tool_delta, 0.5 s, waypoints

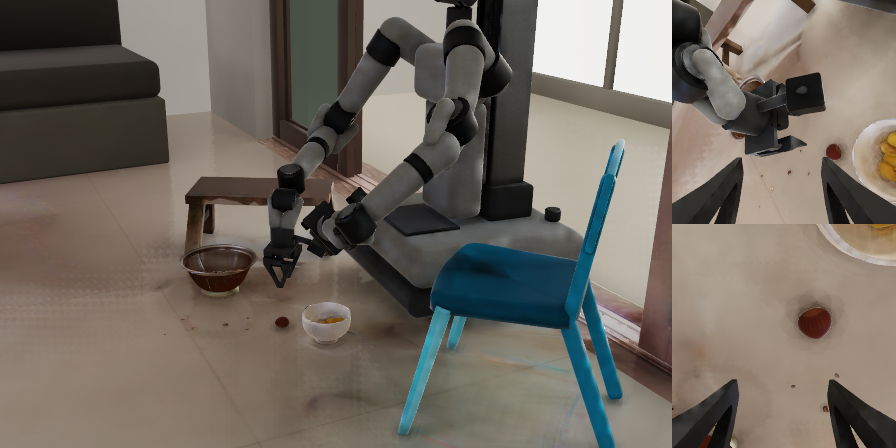R -126 772 1735, 0 100 2, -24 2 -97, 55. L -33 609 1611, -23 46 86, 68 71 -20, 49. Camera 885, 0 34 94, 100 0 0

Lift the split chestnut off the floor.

R509526532499501508500 L491500505498499471499
